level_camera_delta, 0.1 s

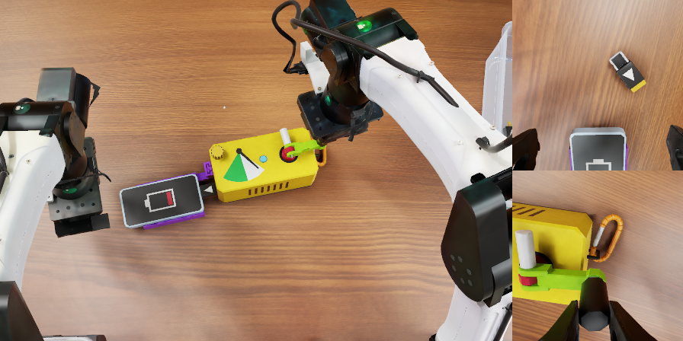R 116 786 318, -8 100 -2, 94 8 34, 18. L -239 806 219, -11 99 -4, -23 2 97, 80. Camera 906, 1 95 31, 100 -1 0

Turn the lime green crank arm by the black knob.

R500500499500498501514 L500500500500500500501
